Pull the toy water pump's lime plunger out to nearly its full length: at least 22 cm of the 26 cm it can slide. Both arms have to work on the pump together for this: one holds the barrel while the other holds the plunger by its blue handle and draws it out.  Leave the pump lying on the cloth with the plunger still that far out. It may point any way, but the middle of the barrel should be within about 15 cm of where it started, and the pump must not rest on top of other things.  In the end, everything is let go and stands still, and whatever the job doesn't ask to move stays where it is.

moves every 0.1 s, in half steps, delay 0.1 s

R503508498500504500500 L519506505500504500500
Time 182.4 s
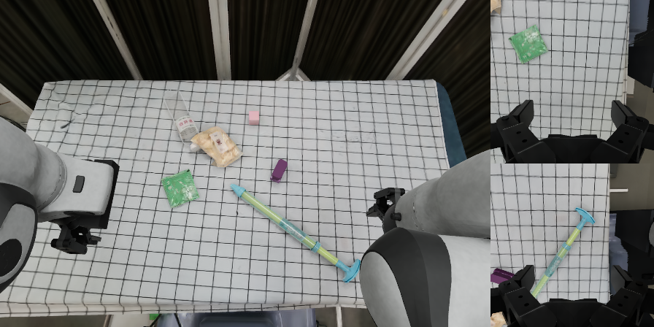C569 R558638266499600497494497400085e551549150 L431633276499600501497501400085e427549157

R506518494500508500500 L539510506500508500500
R511534488500512500500 L572522514500512500500
R513542487500516500500 L586528517500516500500
R515550486500518500492 L603534521499518498492
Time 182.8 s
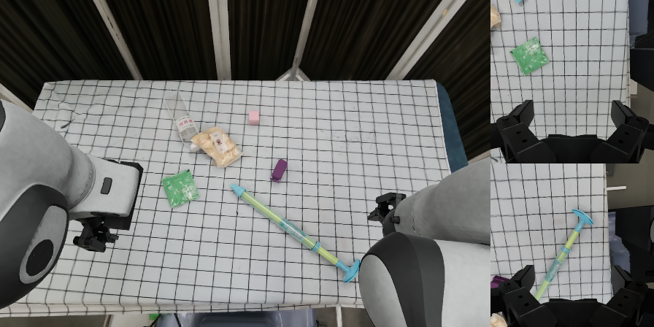C569 R559642264498600497487497401085e550549150 L441636278499600502490501401085e427548160

R513554487500518500492 L611534523499520498492
R511558488500520500491 L614538524500520500491
R510558489500520500500 L614540524498520501500
R508558490499518498494 L610544521497518499494
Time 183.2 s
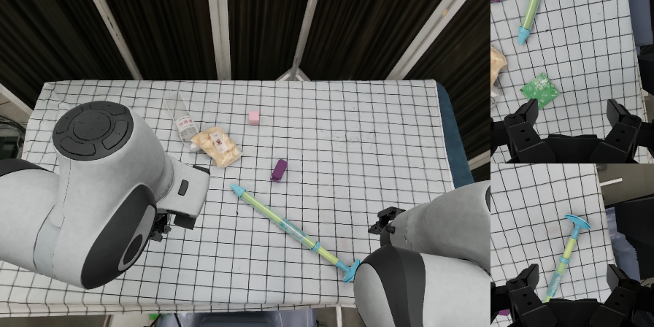C569 R562654261498600497472496404074e549549152 L465644282499600501474501403074e428544173

R508558490497518499500 L607546525499518498500
R507558493498518501494 L606552524500518500494
R506558494500518500500 L605554522500518500500
R504560495502518499494 L601560522500518500493
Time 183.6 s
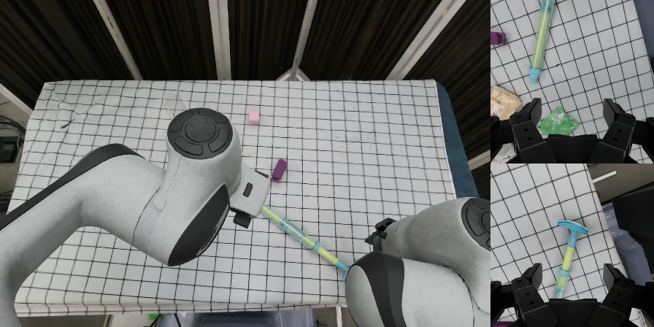C569 R564666259497600496459495409067e548546158 L487654286500600501460500408067e434542191

R501560494499518498500 L596566523500518500500
R502560496500516500492 L590576520500516500494
R503558498500516500500 L587582519500516500500
R501556497500514500495 L567586517500514500495
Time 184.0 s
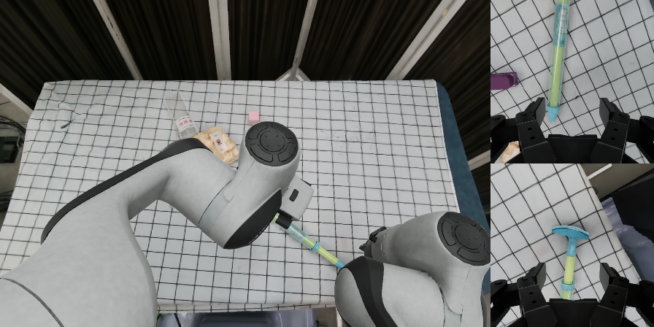C569 R565678258497600496448495415059e549544169 L508669289500600500448500414059e442545210

R501550497499512498500 L551584513500510500500
R498540501500508500500 L530572510500508500500
R498532501500506500500 L518560506500506500500
R500522500 L506540506
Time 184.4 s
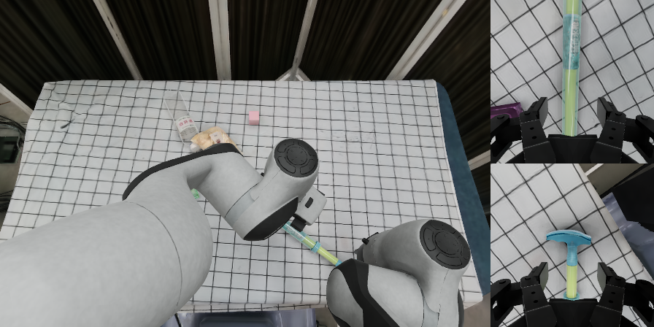C569 R565688257497600496441495419056e551542180 L517686291500600499442500419055e449552226

R500514500 L502528503501502502500
R500506500 L501512502
L503504501
hold
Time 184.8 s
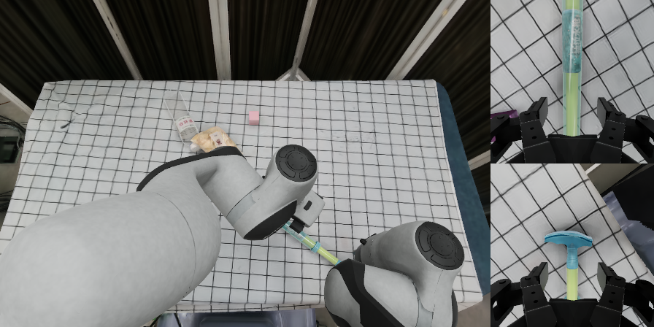C569 R565690257497600496440495420056e552542184 L517691291500600499441499420055e451555230

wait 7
R498518501 L498516501
R497536502 L497532502
R496546500 L497544502
R498536501 L499536503
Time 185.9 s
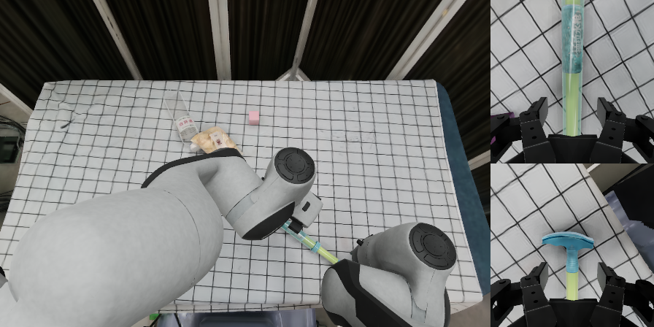C569 R564695257497600496440495420056e553542190 L517695292499600499441499420055e452556231

R498524501 L501524502502500499500
R498518501 L503516501
R497516499 L500516500
R497514499 L500516500
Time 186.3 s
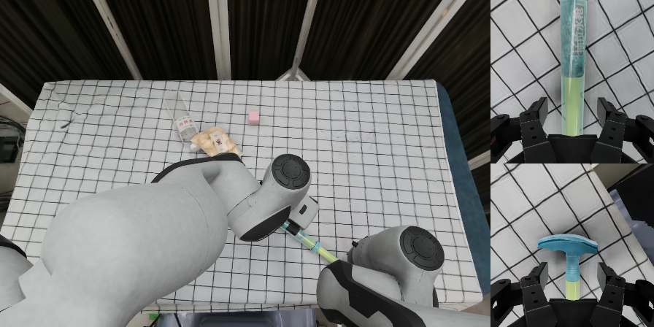C569 R564700257497600496440495420056e555543200 L517701292500600500441500420055e453559235

R498514501 L499514503
R498514501 L501514502
R498510501 L501510502
R500508500 L501506502
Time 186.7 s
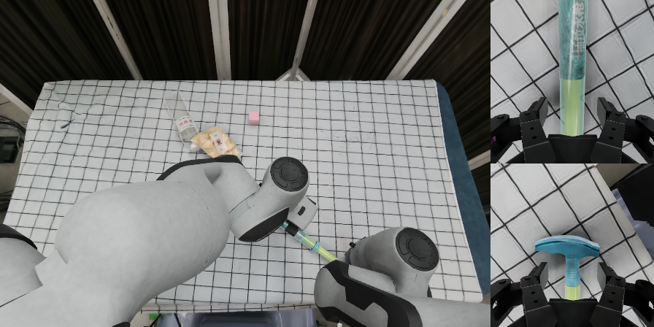C569 R564703257497600496440495420056e556544204 L517704292500600500441500420055e454560236

R500506500 L501506502
R500504500500500500460 L501504502500500500460
R498502501500500500460 L500502500500500500460
R498500501500500500460 L500498500500500500460
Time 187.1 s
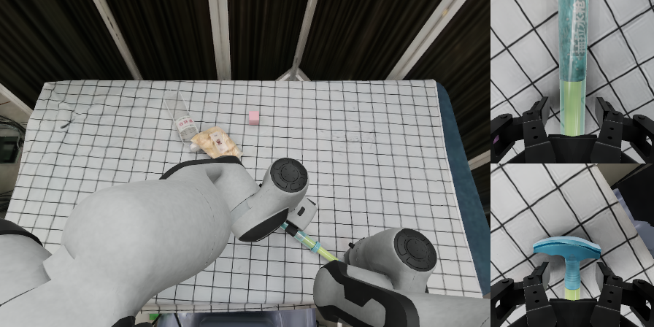C569 R564704257497600496440495420047e556545206 L517705292500600500441500420046e455561237

R497500499500500500460 L500498500500500500460
R500500500500500500467 L500498500500500500469
R500498500500500500477 L500498500500500500474
R500500500500500500484 L500498500500500500474
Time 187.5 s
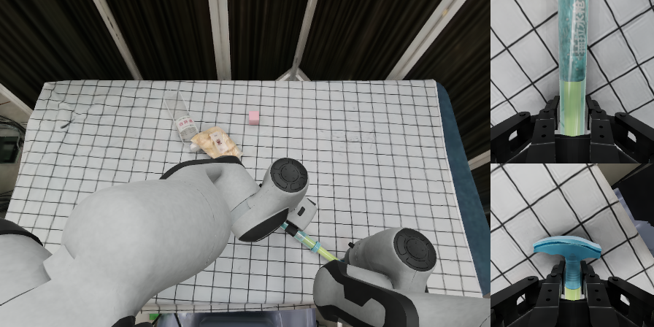C569 R564704257497600496440495420016e556545206 L517705292500600500440500420026e455561237

R499500498500500500484 L500498500500500500474
R499500498500500500484
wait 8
R500488500 L501490502
R500478500 L501478502
R510474496 L495474503499498498490
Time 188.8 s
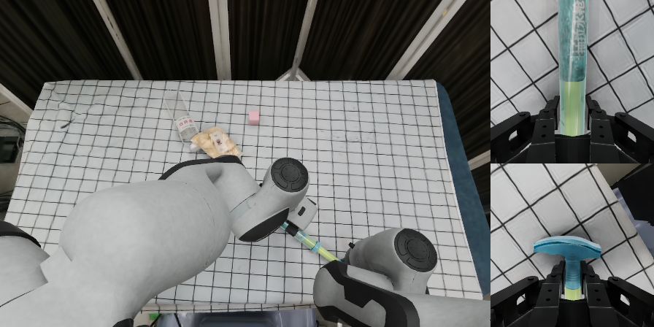C569 R564703257497600496440495420016e556544204 L517704292500600500440500420026e454561236

R516480492498498501490 L490482504499496498490
R535490485498496501490 L485494509500494500490
R549494484498494501490 L481496514500492500490
R560496484500492500490 L476500517500492500490
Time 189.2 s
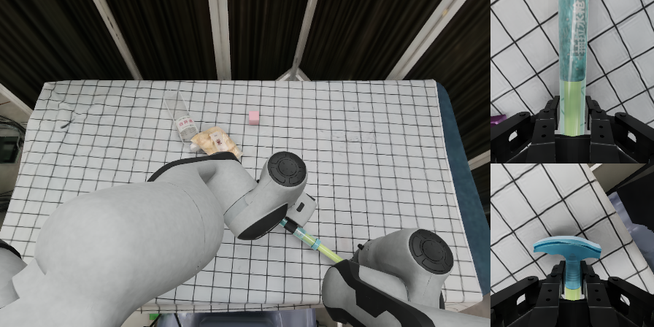C569 R568700256497600496442495419016e556543198 L515700293500600500442500418026e452558234

R565500483499492498490 L472502520500490500490
R569500486499492498490 L472504520500490500490
R571500489500492500490 L474502519500490500490
R573502492498490501490 L472502520500490500490
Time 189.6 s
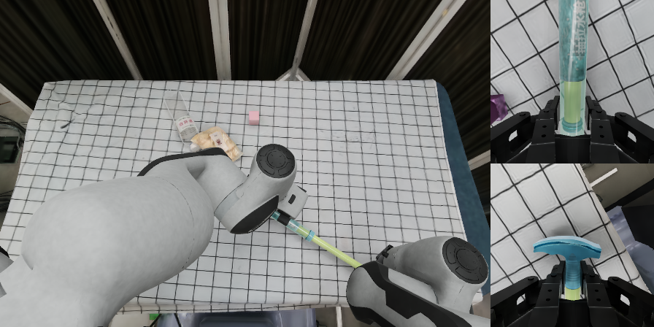C569 R581699253497600496447495415016e559543197 L510700297500600500448500415026e451558235

R574502494498490501490 L472502520500490500490
R574502499497492499490 L474502519500490500490
R568502500499492498490 L477502516500492500490
R546500502 L484502512
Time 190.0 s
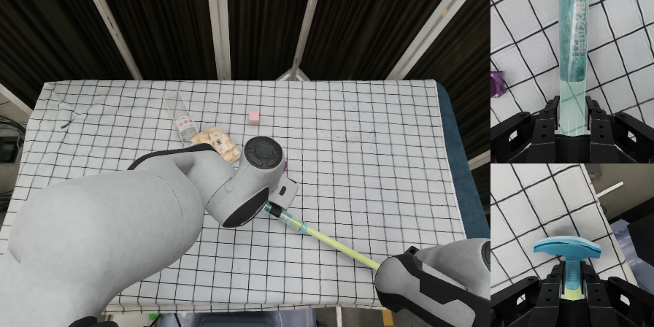C569 R596699252497600496453495412016e563544199 L505700300500600500453500412026e449558235

R536506501500496500490 L486506508500496500490
R534508502 L488510507
R539510502500496500490 L486512508500496500490
R530508503 L491512508
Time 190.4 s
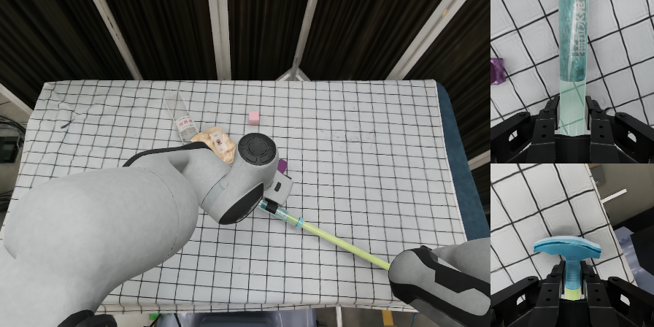C569 R603700252498600495455495411016e566545203 L502700302500600500456500410026e449558236

R519508505 L494512506500498500490
R517510504500498500490 L493512504
R518510503 L493514504500498500490
R520510502 L493514504
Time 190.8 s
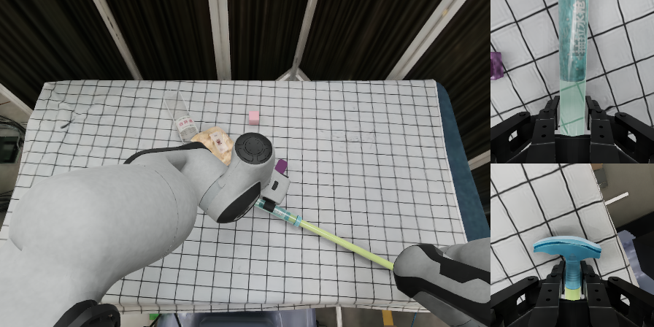C569 R606702253498600495457495410016e568546206 L501702303500600500457500410026e449559237

R515506502 L496512505
R508508502 L497514502
R506510501 L497514502
R504508502 L497512502
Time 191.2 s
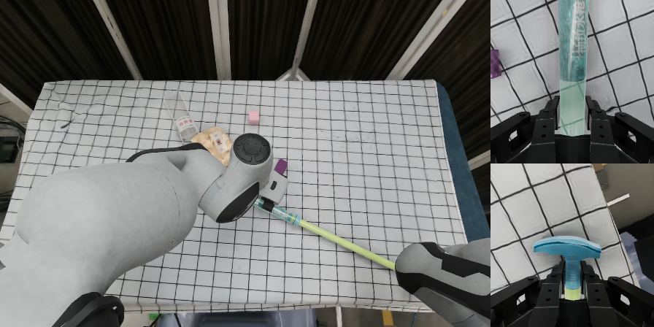C569 R608704253498600495457495410016e569547208 L501704303501600499457500410026e449560238

R507504503 L498508501
R507500503 L498504501
R506500501 L498504501
R506500501 L497504502
R506500501 L497504502
R504500502 L497504499
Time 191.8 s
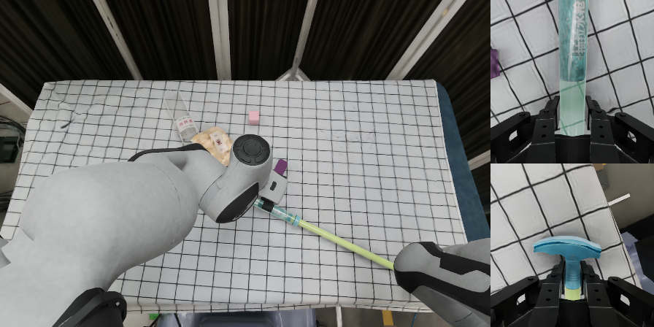C569 R608705253498600495457495410016e570547209 L501704304501600500457500410026e449560239

hold
hold
hold
hold
R500498500500500500537 L500500500500498500526
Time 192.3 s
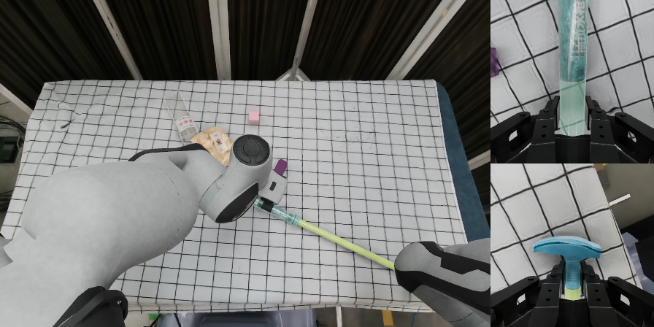C569 R608705253498600495457495410016e570547209 L500705304500600500458500409026e449561239

R500498500500500500537 L500498500500498500526
R500496500500500500536 L500496500500500500526
R499494498500498500527 L500494500500500500518
R499480498500498500518 L500480500500500500509
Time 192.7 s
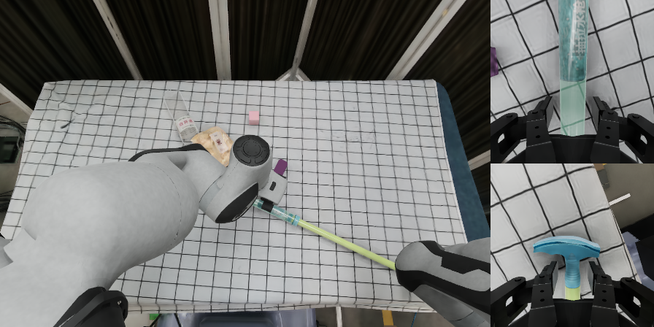C569 R608704253498600495456495410039e569547208 L500705304500600500458500409048e449560239

R499468498500498500509 L499466498
R502438499 L501436497
R500420500 L501416497
R500402500 L499400498
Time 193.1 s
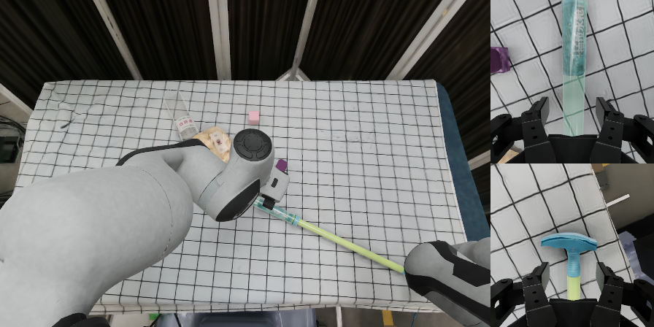C569 R609695254498600496457495410053e565544199 L500696304500600501458500409053e447556234

R500400500 L498396497
R502422499 L500420496
R502442499 L500442496
R499478498 L501478497
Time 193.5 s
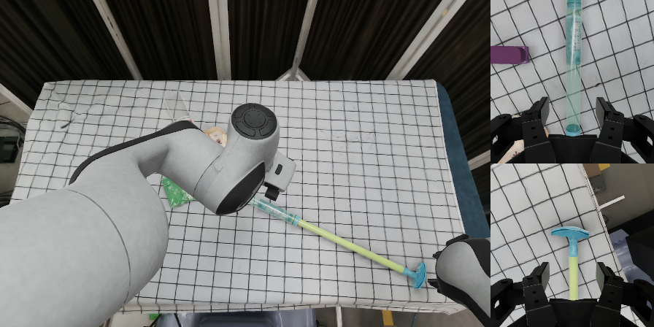C569 R609676254498600496457495410053e557542181 L500677304500600501458501409053e443549222

R499496498 L500494500
R501504497
R502504499
hold
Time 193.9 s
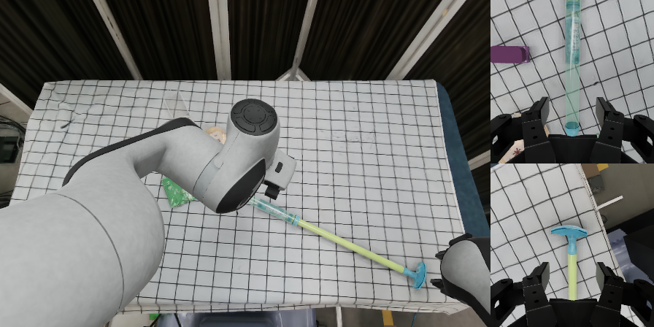C569 R609674254497600496457495410053e556542179 L500675304500600500458500409053e443549221

hold
hold
hold
hold
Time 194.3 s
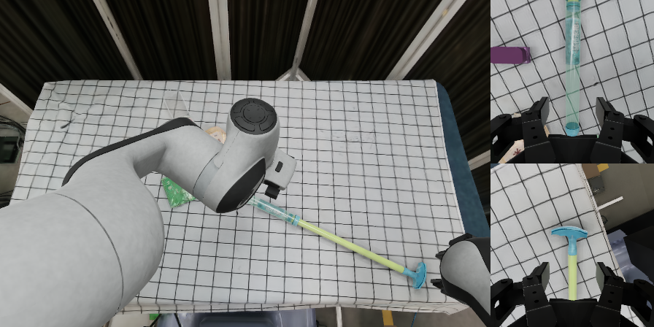C569 R609675254498600496457495410053e556542179 L500675304500600500458500409053e443549221

hold
hold
hold
hold
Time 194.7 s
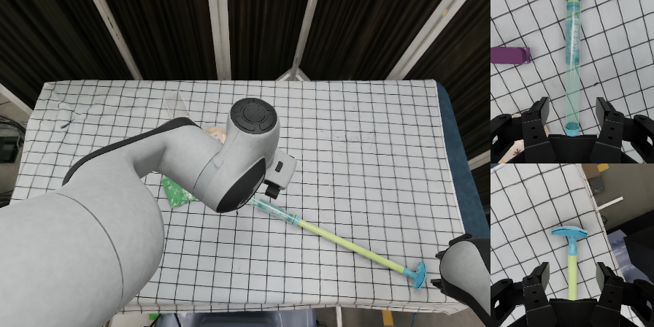C569 R609675254498600496457495410053e556542179 L500675304500600500458500409053e443549221

hold
hold
hold
hold
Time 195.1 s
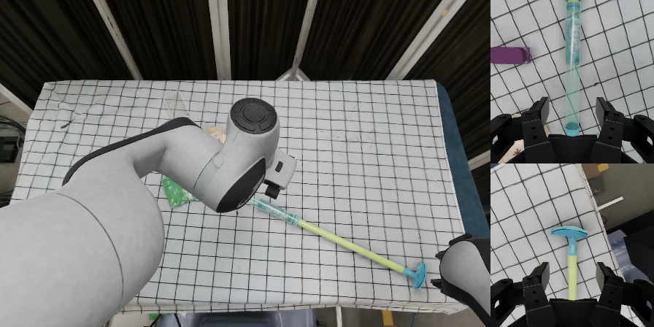C569 R609675254498600496457495410053e556542179 L500675304500600500458500409053e443549221

hold
hold
hold
hold
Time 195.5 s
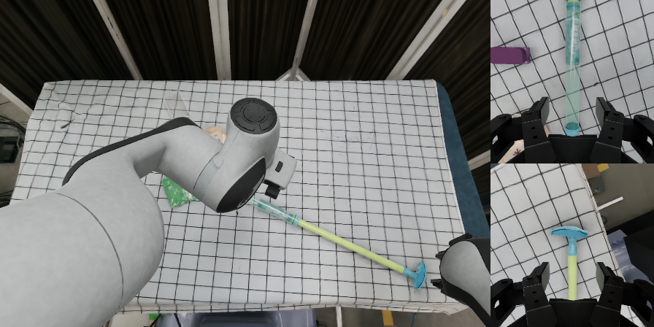C569 R609675254498600496457495410053e556542179 L500675304500600500458500409053e443549221

done
